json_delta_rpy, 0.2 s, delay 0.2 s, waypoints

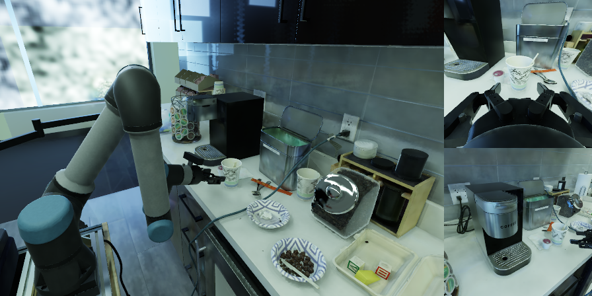R 557 124 87, 91 21 -37, 23 -97 3, 85. Camera 154 -648 599, 45 80 -41, 87 -49 0

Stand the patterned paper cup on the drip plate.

{"arm": {"position": {"x": -1.8, "y": 0.7, "z": -20.7}, "rotation": {"roll": 3.2, "pitch": -6.3, "yaw": -4.3}}}
